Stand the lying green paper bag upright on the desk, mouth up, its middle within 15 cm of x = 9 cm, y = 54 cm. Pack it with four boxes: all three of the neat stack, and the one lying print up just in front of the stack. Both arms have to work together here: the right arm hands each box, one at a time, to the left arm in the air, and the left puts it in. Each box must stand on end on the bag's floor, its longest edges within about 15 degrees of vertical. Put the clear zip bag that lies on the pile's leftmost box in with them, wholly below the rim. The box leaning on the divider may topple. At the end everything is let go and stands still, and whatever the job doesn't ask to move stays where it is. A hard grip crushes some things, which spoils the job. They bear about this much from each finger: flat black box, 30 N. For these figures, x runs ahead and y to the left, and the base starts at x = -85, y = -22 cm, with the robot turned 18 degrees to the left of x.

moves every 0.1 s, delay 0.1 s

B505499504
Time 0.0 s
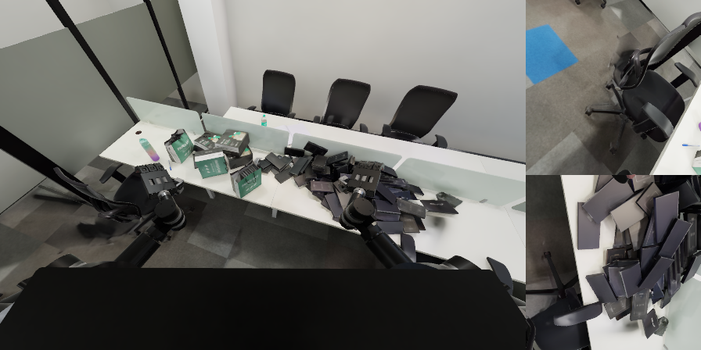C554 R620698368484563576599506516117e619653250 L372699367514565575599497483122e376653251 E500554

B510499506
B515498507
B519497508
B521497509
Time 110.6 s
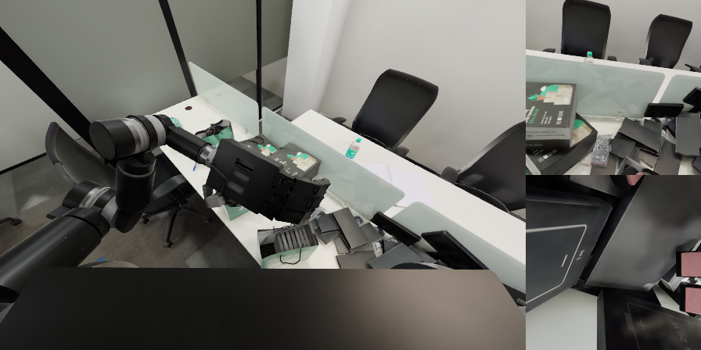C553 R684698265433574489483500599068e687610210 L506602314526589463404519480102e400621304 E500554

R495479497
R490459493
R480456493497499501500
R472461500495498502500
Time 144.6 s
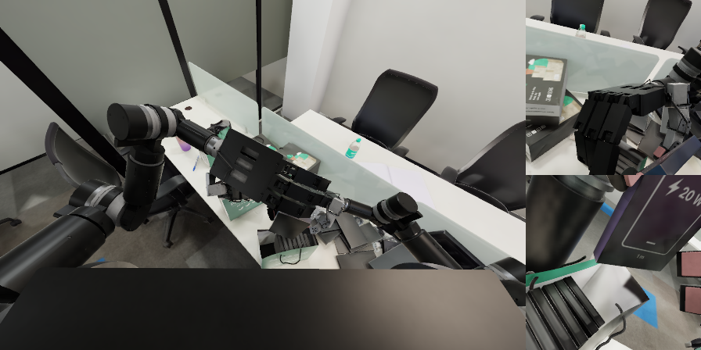C553 R527645310436465431425550544069e647645264 L507602314520582447403511481103e405619305 E500554

R505493526498498494500e504487530
R504493523499499495500e503488525
R504494520499500496500e503490520
R503495515499500497500e502491516
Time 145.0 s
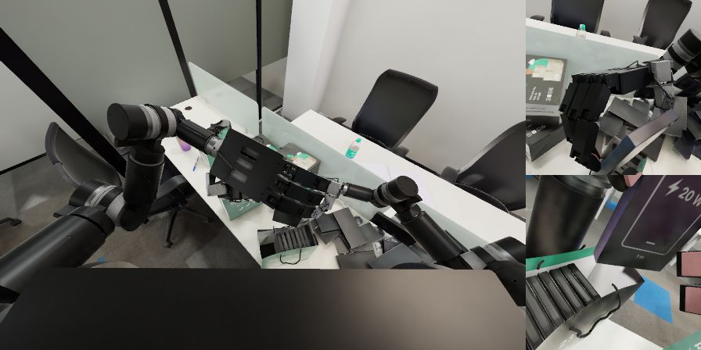C553 R528642320435468431429558540069e648640276 L507602314520582447403511481103e405619305 E500554

R502496511e501494511
R502498507500500498500e500496507
R501499502e500498503
hold
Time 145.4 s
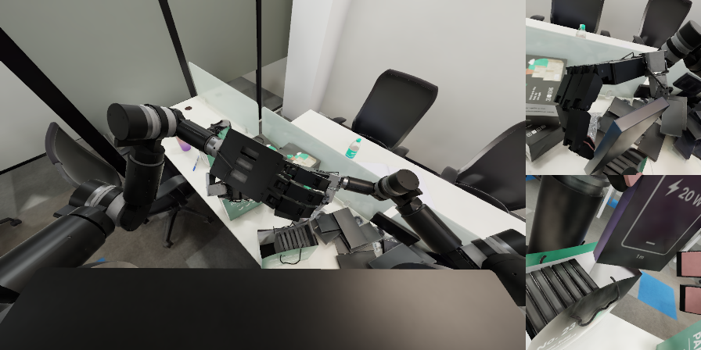C553 R529641324434469431431560540069e649638280 L507602314520582447403511481103e405619305 E500554

hold
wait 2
L504502503e502497502
L513510511e504494504
L521518520e507491506
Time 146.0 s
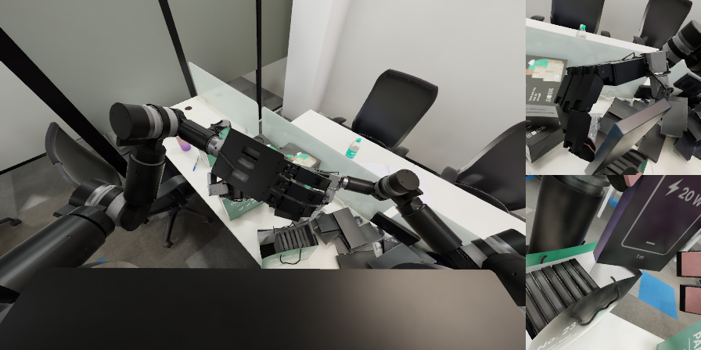C553 R529641324434470431431560540069e649638280 L508603316520582447403511480103e405618305 E500554

L524524526e508489507
L521524525e507489507
L513517517500499501500e504493504
L504506506e501498501
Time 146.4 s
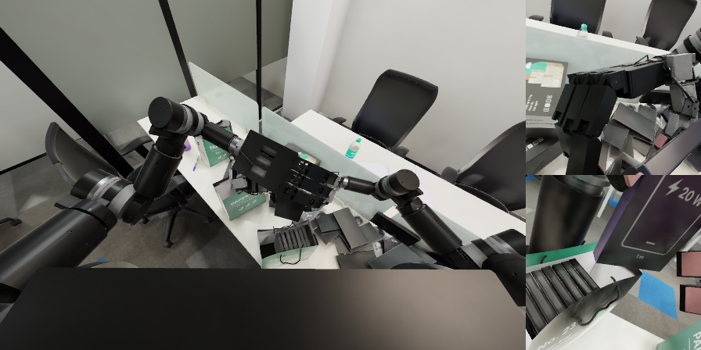C553 R529641324434470431431560540069e649638280 L517612326520583447403511480103e408614308 E500554

L501501501
hold
hold
hold
L500499500500500500470
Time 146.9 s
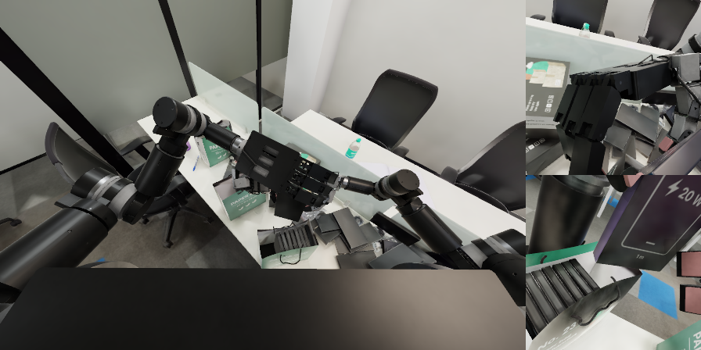C553 R529641324434470431431560540069e649638280 L517613327520583447403511480103e408614308 E500554

L500499500500500500470
hold
hold
hold
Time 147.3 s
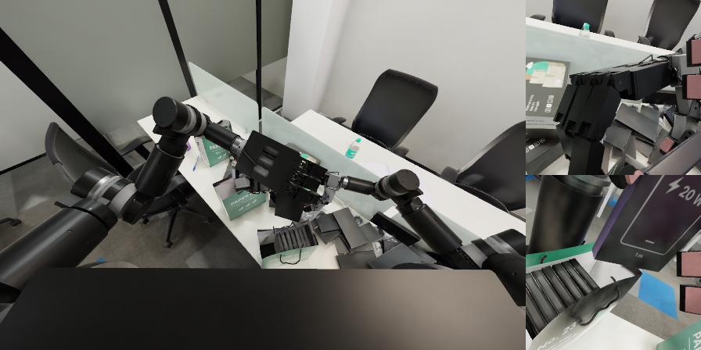C553 R529641324434470431431560540069e649638280 L517613327520583447403511480073e408614308 E500554

hold
R500500500500500500535
R500500500500500500535
R509488514500500500511
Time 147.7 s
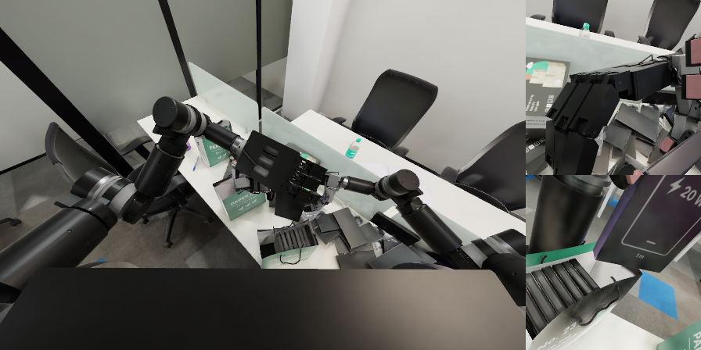C553 R529641324434470431431560540097e649638280 L517613327520583447403511480073e408614308 E500554

R518476528
R513484521
R503496506
hold
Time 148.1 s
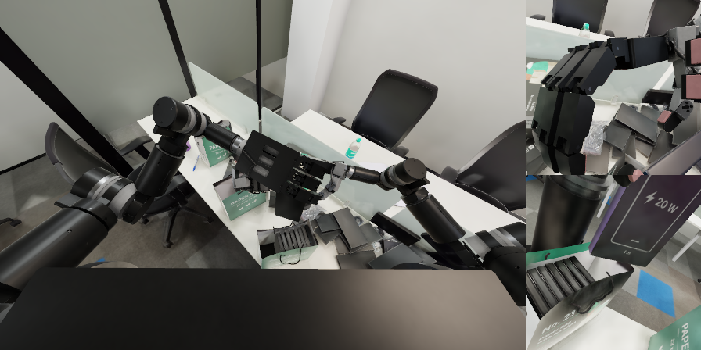C553 R534635331434470431431560540102e651634285 L517613327520583447403511480073e408614308 E500554

hold
R516489505502502498476
R531477511504504495476
R537474513506506493500
R537474513506506493500
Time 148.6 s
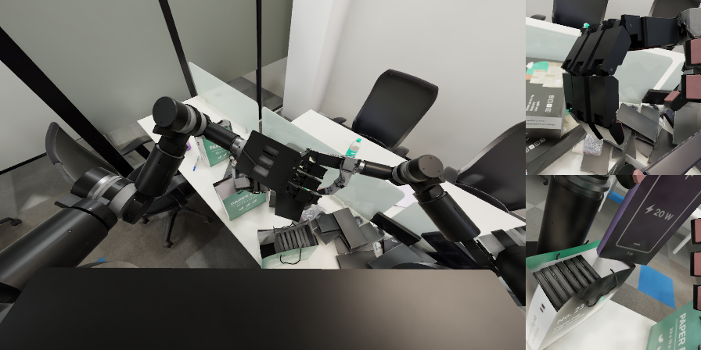C553 R542629334430475433435562545079e658630285 L517613327520583447403511480073e408614308 E500554

R538474513506506493500e537470500
R537474513506506493500e535469499
R522485507504503496500
R506496502
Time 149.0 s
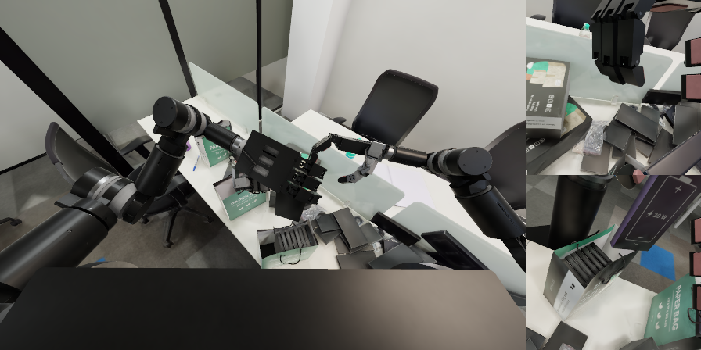C553 R556619339423487438445563555078e671619284 L518613327520583447403511480073e408614308 E500554

hold
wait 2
R499504501501500499500e499502499
R498514503502502498500e496507496
R496526505504504496500e492515490
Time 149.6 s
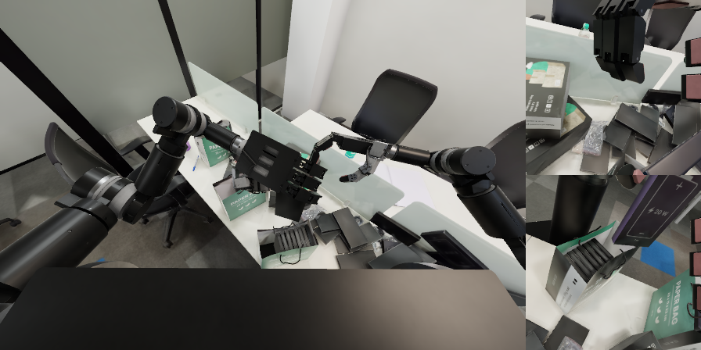C553 R557620340422489438447563556078e671620284 L517613327520583447403511480073e408614308 E500554

R495538506507506494500e488521485
R495547507509507493500e485526479
R497553507509508492500e482529474
R500555507510510491500e479531468
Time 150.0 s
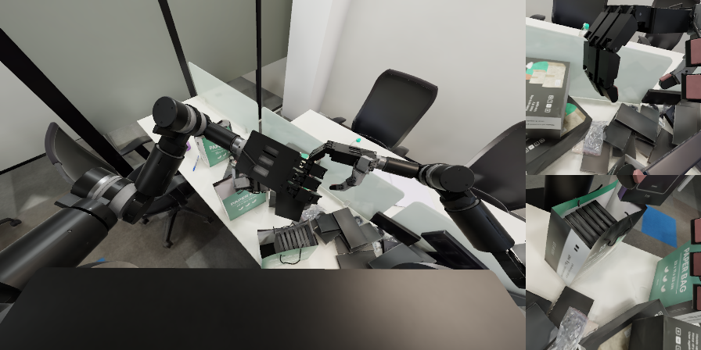C553 R555637344416505446459560569078e666629276 L517613327520583447403511480073e408614308 E500554

R504556505510511490500e478531462
R509555502509511489500e477528458
R514553500509511488500e477525456
R518549497508511488500e477521455
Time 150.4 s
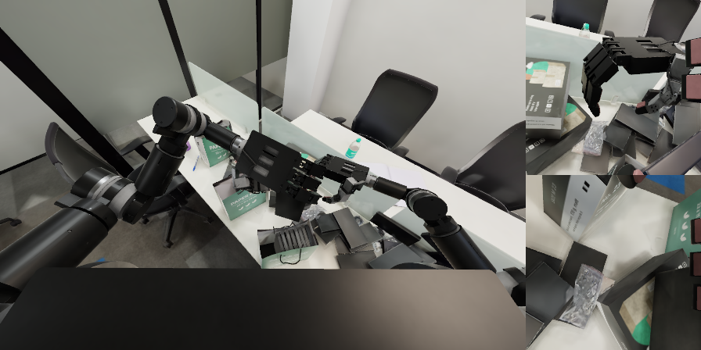C553 R559661347411527463481552583078e658641260 L517613327520583447403511480073e408614308 E500554

R520543494507510489500e479516456
R521537492505509489500e481512460
R520530491503508490500e484508466
R516522493503506493500e488505474
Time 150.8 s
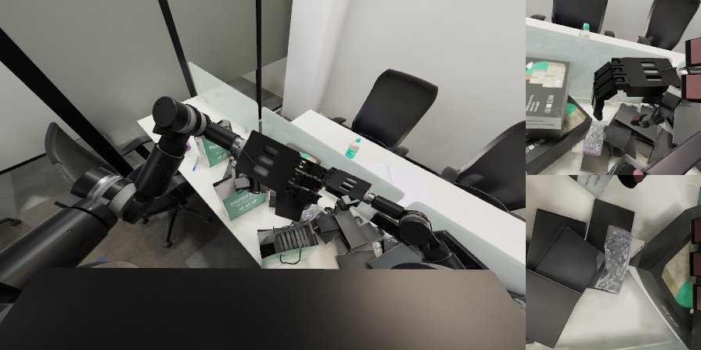C553 R568679345413545479502545589078e650647244 L517613327520583447403511480073e408614308 E500554

R510512495502503496500e493502484
R503504497e497501494
hold
hold
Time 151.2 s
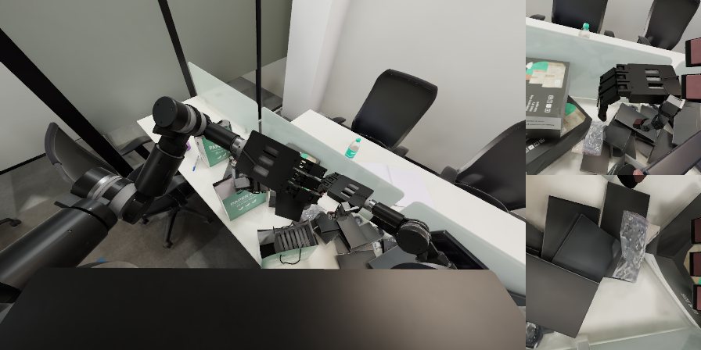C553 R571683344415550484508542590078e647648237 L517613327520583447403511480073e408614308 E500554

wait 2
L494503512499495500500e494505498
L476510544496481500500e478517492
L449520578493466500500e460529484
L422527596492457500500e448535476
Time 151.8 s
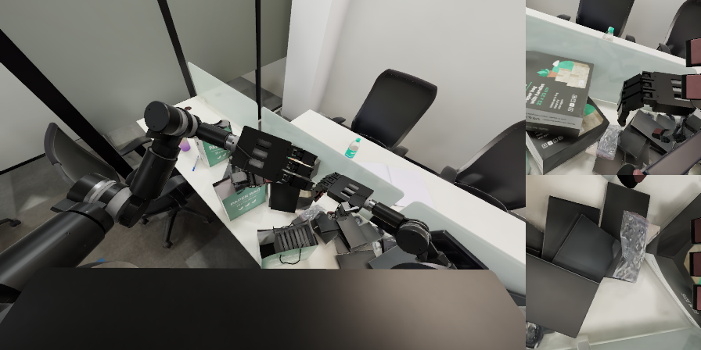C553 R571683344415550484508542590078e647648237 L510616340531580449409510460073e402619305 E500554

L404528593493456499500e445533471
L406524573495462499500e452527471
L434516543498476499500e470516479
L473507515500491500500e488506491
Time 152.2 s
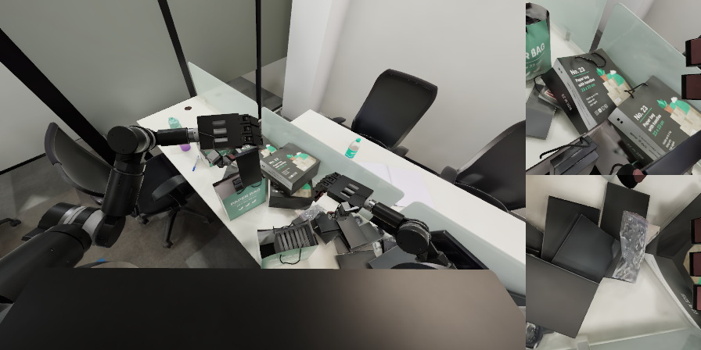C553 R571683344415550484508542590078e647648237 L473626374557576468446505416073e383630295 E500554

L495502502
hold
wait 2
L500507501e500502498
L500526501e501508491
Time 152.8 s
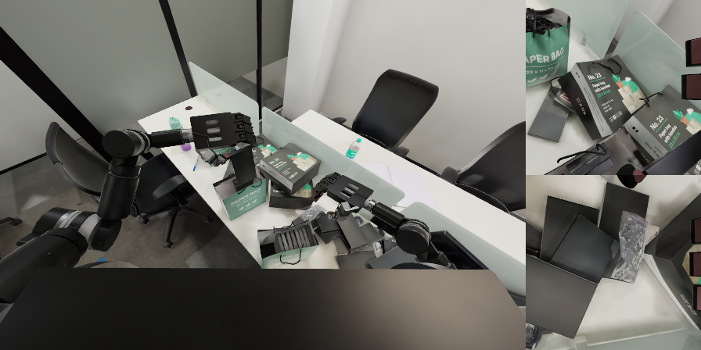C553 R571683344415550484508542590078e647648237 L469627376558576471450505414073e380632292 E500554

L500547500e502514482
L501557497e503517478
L500554495e502515479
L500537495498499500500e501510485
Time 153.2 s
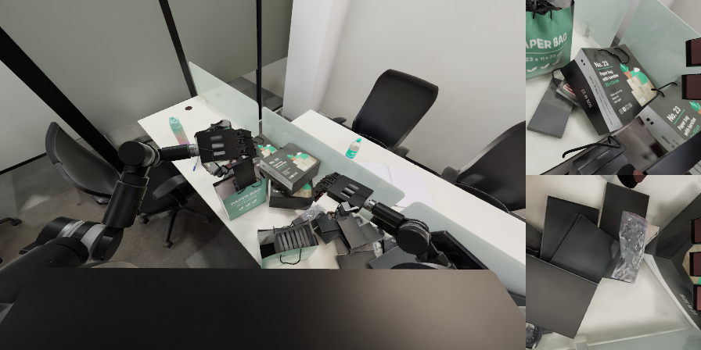C553 R571683344415550484508542590078e647648237 L469646376558576471450506414073e381637286 E500554

L501515497e501505493
L501503499
hold
hold
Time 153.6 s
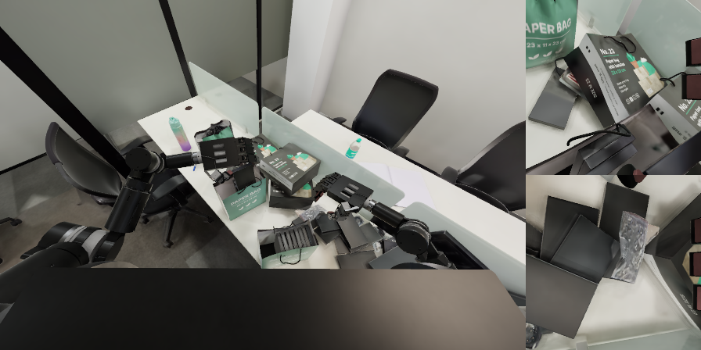C553 R571683344415550484508542590078e647648237 L469653375558576471451504413073e382639283 E500554

hold
L500507501e501501498
L500526503e505503495
L500546502e508506492
L501555499e510506490
L501552496e510506491
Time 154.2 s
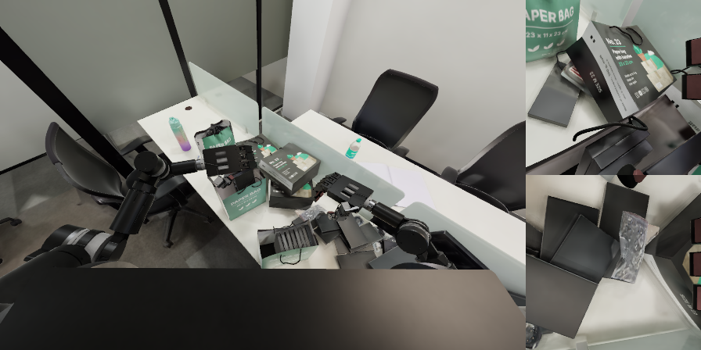C553 R571683344415550484508542590078e647648237 L469667376558576472451505413073e384641281 E500554

L501534495e507504494
L501513497e502502497
L501502499
hold
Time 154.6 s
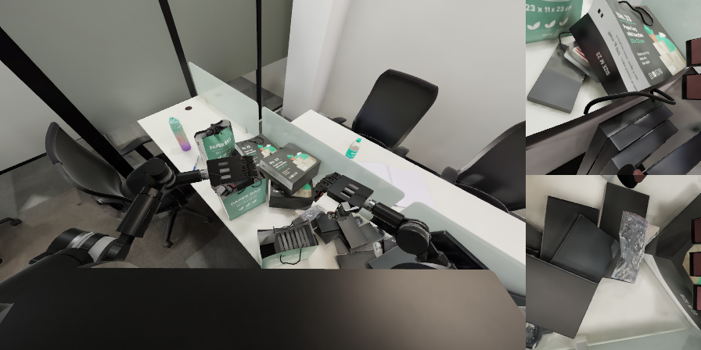C553 R571683344415550484508542590078e647648237 L469678375558576471451504413073e386642279 E500554

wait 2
L500501500
L500502500
L500502500
L500502500
L500503500
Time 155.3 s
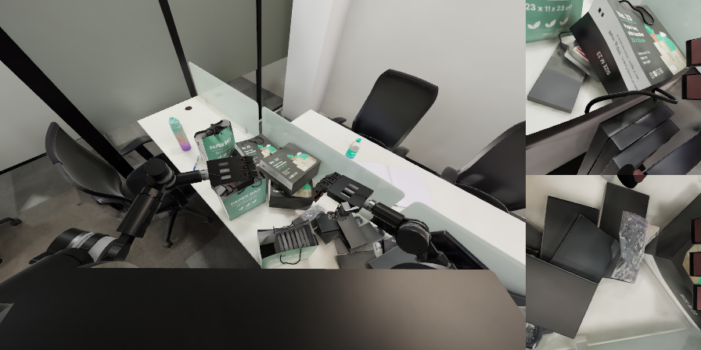C553 R571683344415550484508542590078e647648237 L469679375558576471451504413073e386642279 E500554

L500503500
L500502500
L500502500
L500502500
